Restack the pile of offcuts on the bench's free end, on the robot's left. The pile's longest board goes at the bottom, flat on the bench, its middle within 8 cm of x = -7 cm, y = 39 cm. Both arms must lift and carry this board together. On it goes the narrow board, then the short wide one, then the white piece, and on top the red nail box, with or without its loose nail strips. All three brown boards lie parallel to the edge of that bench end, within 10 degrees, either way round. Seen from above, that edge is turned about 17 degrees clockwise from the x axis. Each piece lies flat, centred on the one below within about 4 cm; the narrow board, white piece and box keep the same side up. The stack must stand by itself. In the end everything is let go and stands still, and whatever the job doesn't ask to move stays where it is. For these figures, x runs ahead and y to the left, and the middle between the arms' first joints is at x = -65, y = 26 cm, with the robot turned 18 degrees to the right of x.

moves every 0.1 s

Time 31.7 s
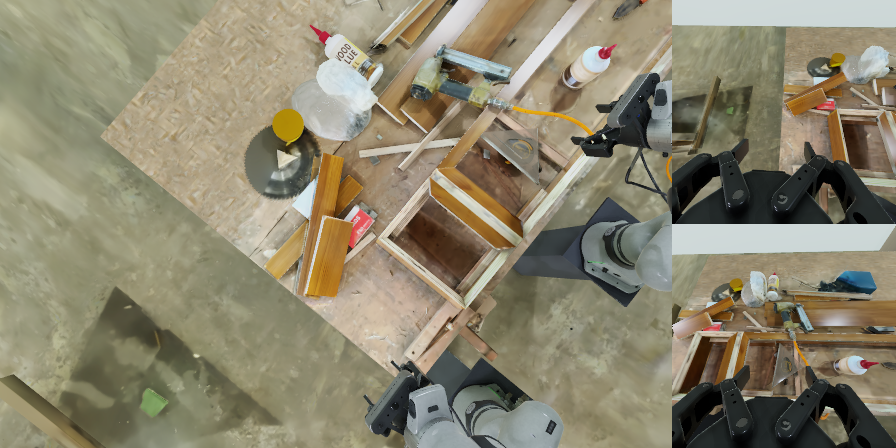C586 R640777326461587530562501578088e750732221 L528777186461587530563501578087e656731107

R489504492500499500460 L497505505500499499500
R477508483500498500460 L494511510499498497500
R461515471501497499460 L489519518498498495500
R454518467501497499460 L486521522498497494500
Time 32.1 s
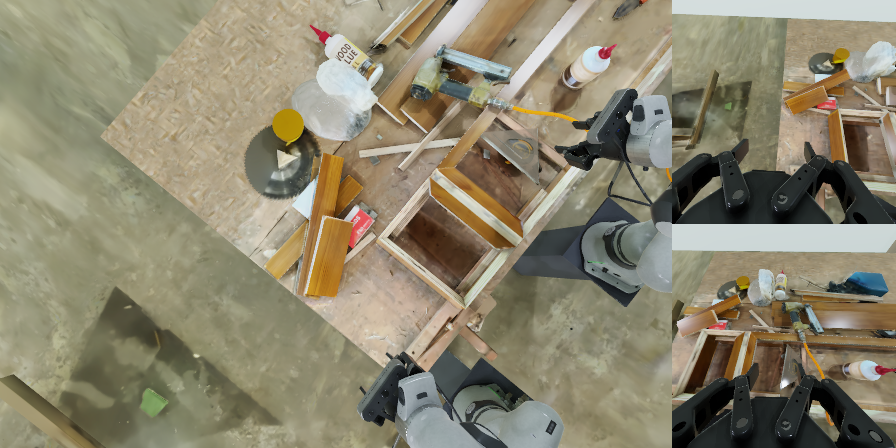C586 R629781317460587529559500581060e749730224 L525783191465590527561499580087e650724111

R449519464500497499460 L484524525498496494500
R450519465500496499468 L483526527498496494500
R450518465501496499477 L483527528498496493500
R450518464501496500487 L483526528498496493500
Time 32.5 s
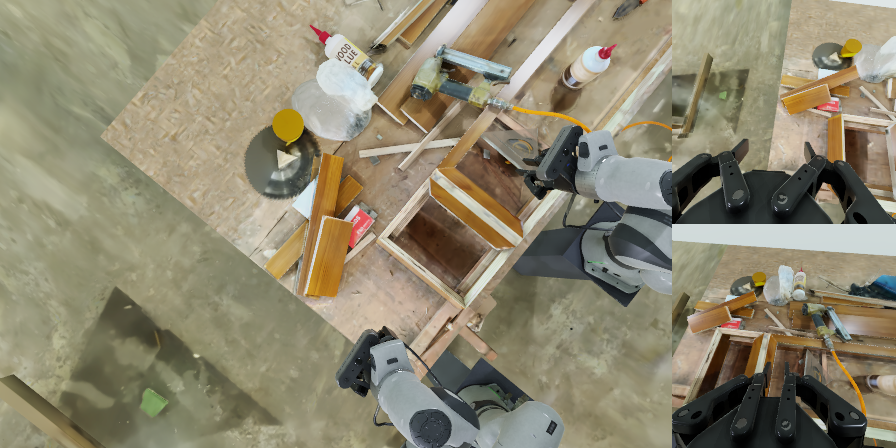C586 R608789301460587528554498584023e741720232 L518795201473594522555496583087e634712122

R450518464500497499500 L483525527498496493500
R450518464500497499500 L483526527498496493500
R449517465501496499500 L482527527498496493500
R451518465501496499500 L483527528498496493500
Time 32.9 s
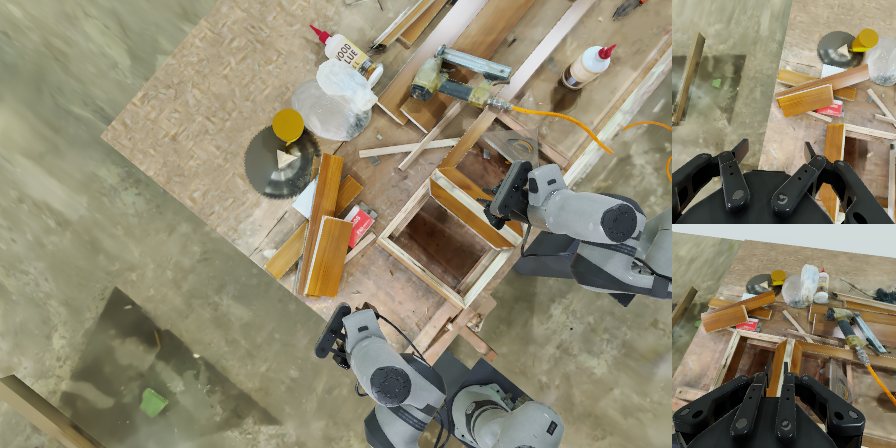C586 R588796285459588525548497588022e724711238 L511807212482597517550494587087e615705136

R451518466501497499500 L484526528498496493500
R450517466501497499500 L483526527498496493500
R449518466501496499500 L482527527497496492500
R450518467501496499500 L483527527497496492500
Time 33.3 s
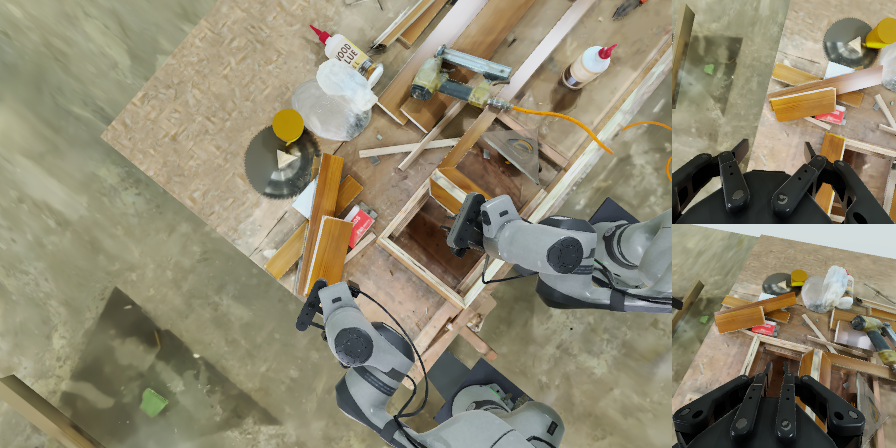C586 R567804270459588524542495590022e703706244 L505819223492599513543492590087e597705149

R449520467500497499500 L483526528498496493500
R450523468501497499500 L484526527498495493500
R452528473501496499500 L484527526498495492500
R470518486 L489514517498498495500
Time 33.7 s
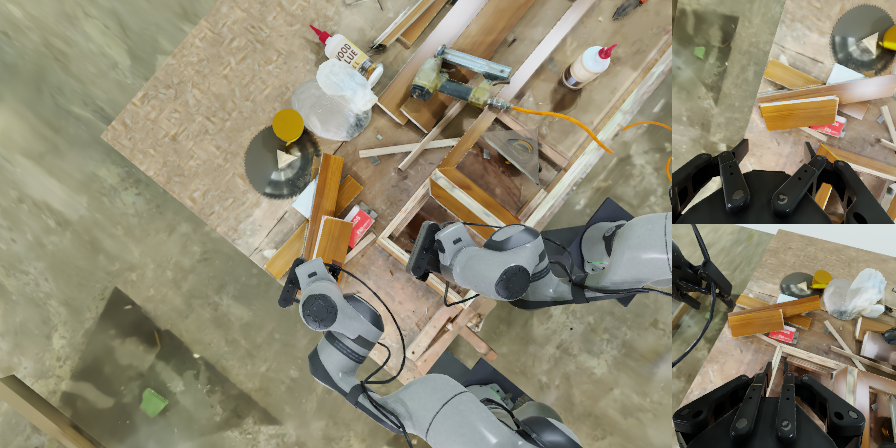C586 R548814257460589521537495593022e680708260 L498830233502600510537490593087e581711162

R470520487500498500500 L490514517498498496500
R465529482502496500500 L489518520498497494500
R455547478501496498500 L483530528498496492500
R456553494501496498500 L480532529498496492500
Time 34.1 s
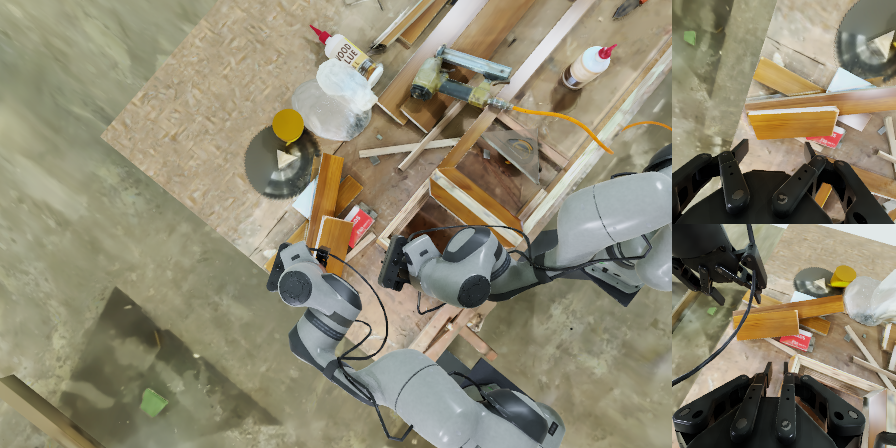C586 R534830250460590520531493595022e659719276 L493840242510599507531490594087e569720171

R460547495502496500500 L483525527497496493500
R467550494502496500500 L485522526497496493500
R467554498501496500500 L484524525498496493500
R471547501501496500500 L487520520499497494500
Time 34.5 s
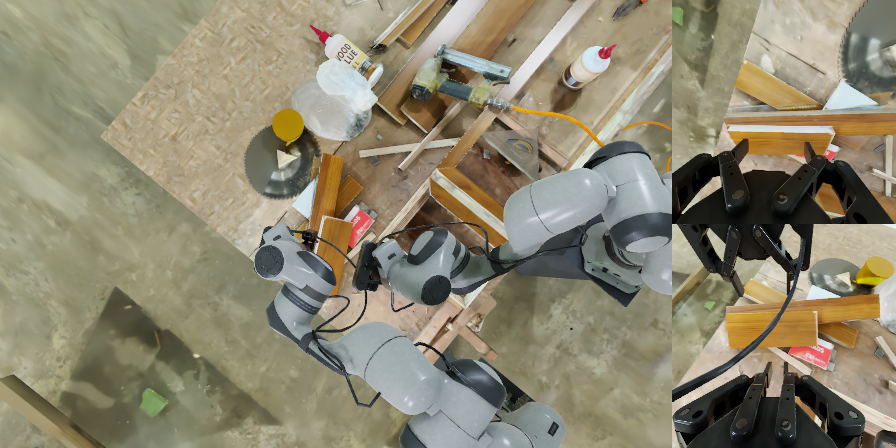C586 R521852249460590518525491596022e641735279 L487851252520598505525490596087e557733180

R476536499501497500500 L489514516499498496500
R487515498 L495505508
R495503500 L498500503
R500497502 L501498499
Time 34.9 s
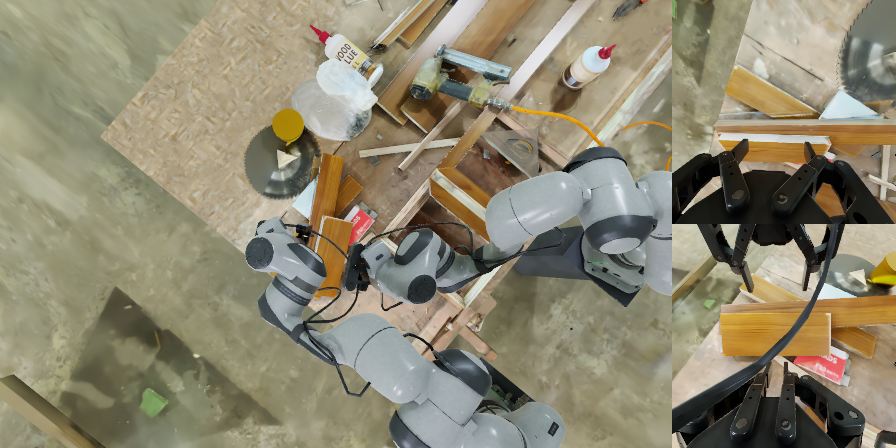C586 R516859248460590518524491597022e635743279 L485854255522597504523490597087e554739183

hold
hold
hold
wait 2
R501512499 L500513499
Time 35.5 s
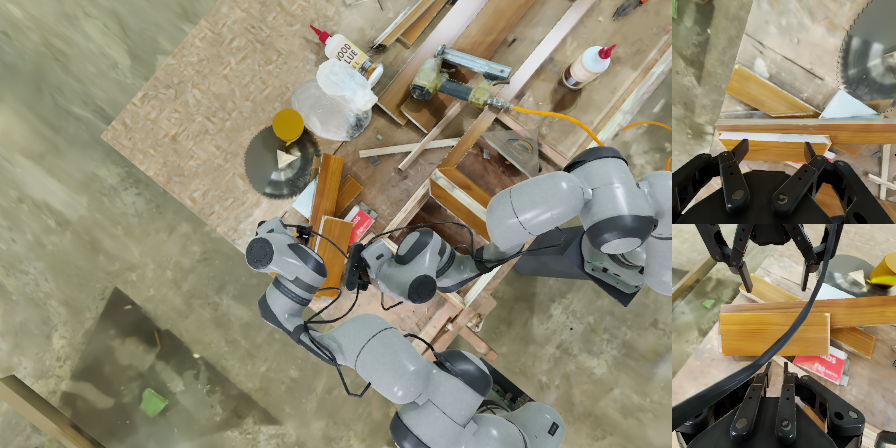C586 R516859248460590519524490597022e635743279 L485854255522597504523490597087e553739183

R501524498 L500525498499499500500
R498530497499499501500 L499531499
R494526497 L499527500
R490514501 L504515500
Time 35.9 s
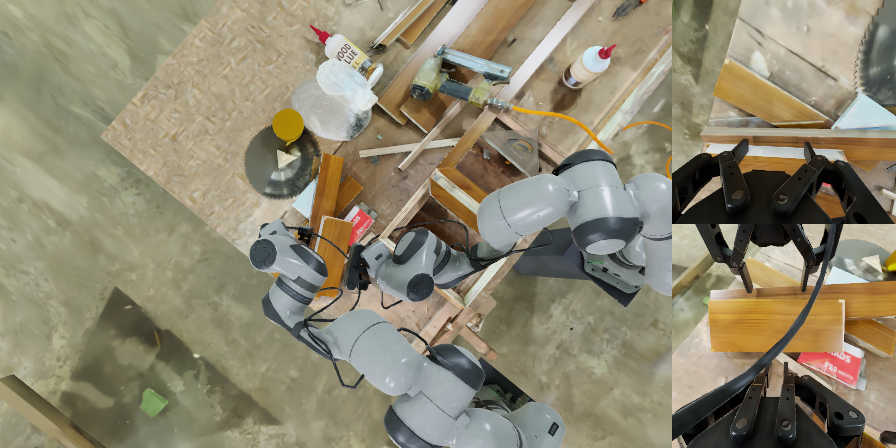C586 R516870248460590517523491597022e632748278 L486865254522597504522491597087e552742184

R487507501 L509512498
R483499502 L514508498
R484498503 L515505497
R490498501 L511503498
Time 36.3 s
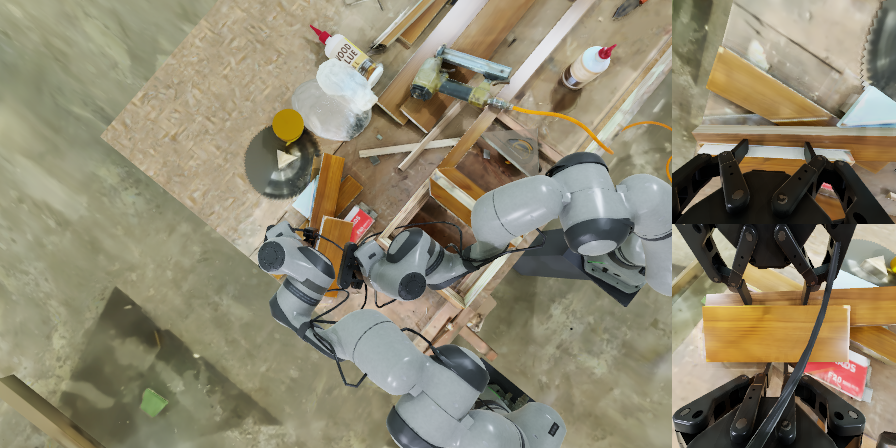C586 R513871248461590518523491597022e630752278 L488867253520598504522491597088e553741184

R490496501 L511504498
R490495501 L511504499499500497500
R490495501 L511504499499500497500
R490495501 L511504499499500497500
R490495501 L511504499499500497500
R490495501 L511504499499500497500
R490495501 L511504499499500497500
R490495501 L511504499499500497500
R490495501 L511504499499500497500
R490495501 L511504499499501497500
R490495501 L511504499499501497500
R490495502 L511504499499500497500
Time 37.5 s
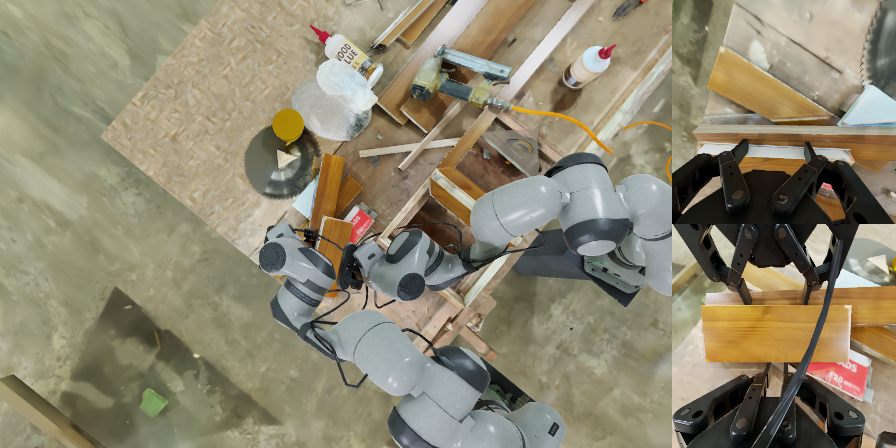C586 R513871248461590518522491597022e630751278 L488867253520598505522491597088e553740184

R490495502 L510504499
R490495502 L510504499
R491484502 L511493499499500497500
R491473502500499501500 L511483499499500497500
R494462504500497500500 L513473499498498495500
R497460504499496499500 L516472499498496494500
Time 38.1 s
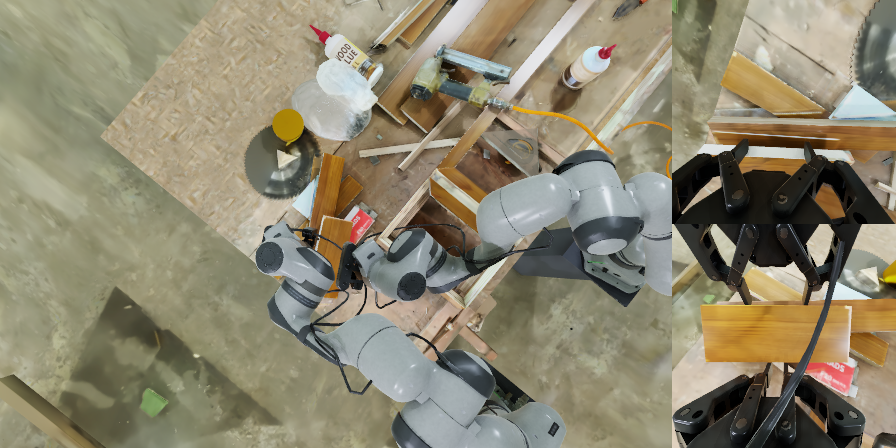C586 R512861249461591517520490598022e633747279 L489858253522597504520491598088e555737182

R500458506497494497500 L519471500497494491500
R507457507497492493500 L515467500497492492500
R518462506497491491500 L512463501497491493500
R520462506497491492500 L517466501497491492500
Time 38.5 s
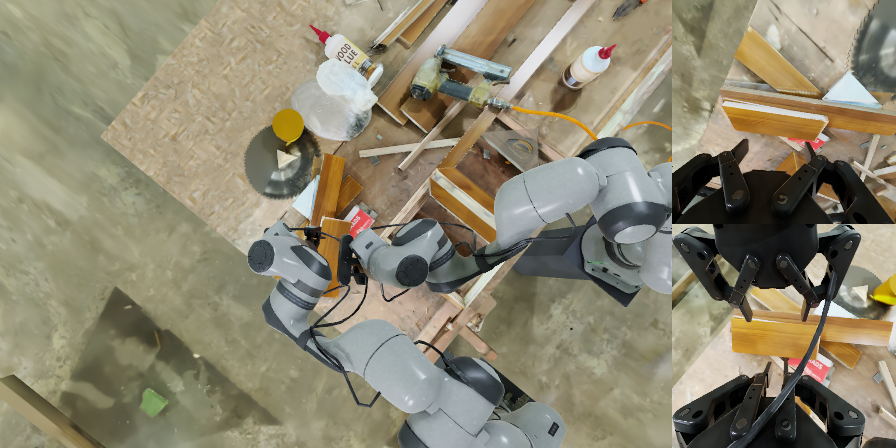C586 R516843252468594509507493599022e640738284 L496844253533594503507494600088e558732180

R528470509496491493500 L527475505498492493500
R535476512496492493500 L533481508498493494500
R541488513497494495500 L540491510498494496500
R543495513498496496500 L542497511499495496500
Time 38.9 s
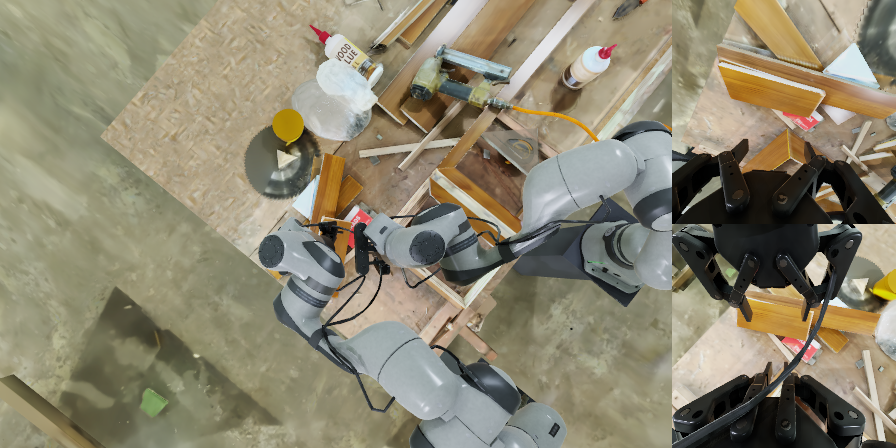C586 R530835257476597503496496600022e652728289 L511837257541591504496497600088e563727179

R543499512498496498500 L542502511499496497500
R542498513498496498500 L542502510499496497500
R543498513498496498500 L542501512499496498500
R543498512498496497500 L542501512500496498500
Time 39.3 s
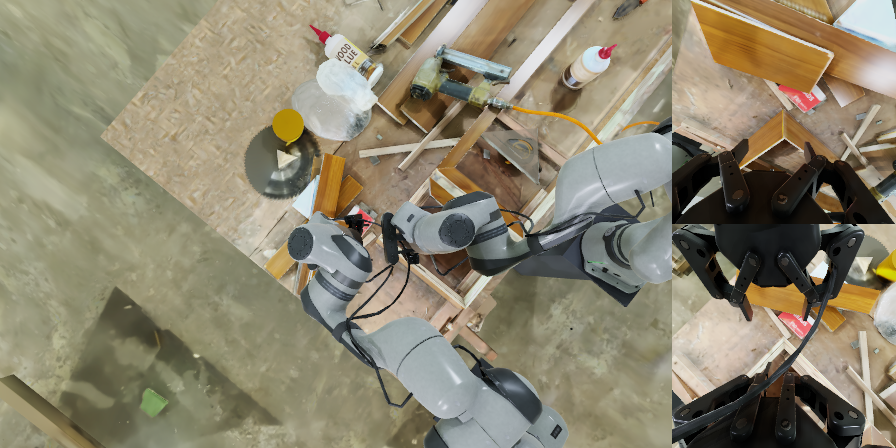C586 R548835263480598500490498599022e665719289 L529838261544590505490499600088e569723178

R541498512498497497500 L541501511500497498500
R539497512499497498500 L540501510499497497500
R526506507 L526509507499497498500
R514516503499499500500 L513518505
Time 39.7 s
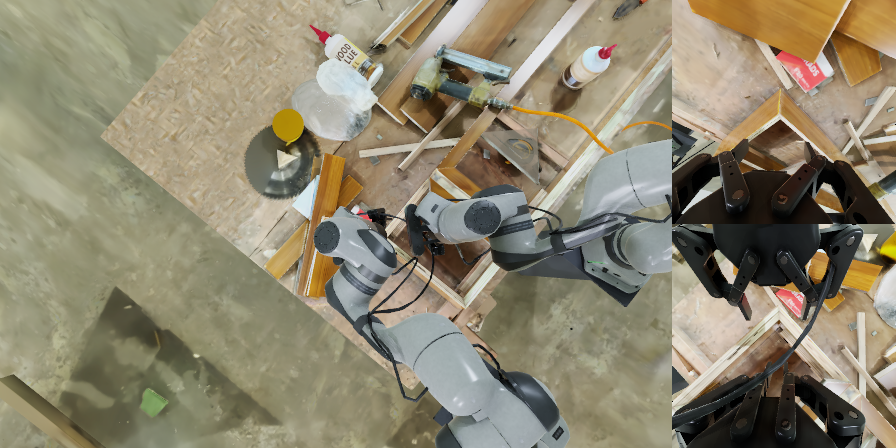C586 R563836268483599499487499599022e675713286 L543840265547588505486501599088e573721178

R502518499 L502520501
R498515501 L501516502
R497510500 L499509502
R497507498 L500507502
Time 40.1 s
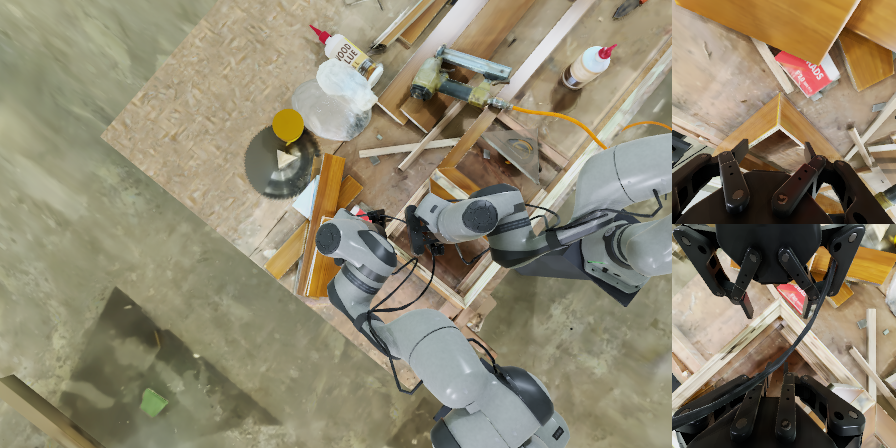C586 R563842268483599497486500599022e672715288 L543846265547588506486501599088e572722180

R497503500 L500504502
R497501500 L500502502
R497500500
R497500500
